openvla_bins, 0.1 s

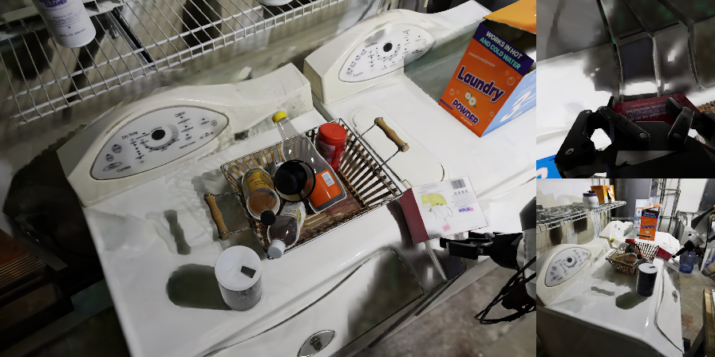R 429 139 851, -39 -2 92, -92 10 -39, 83. Camera 773, 0 -56 -83

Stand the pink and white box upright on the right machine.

130 126 129 128 129 127 255
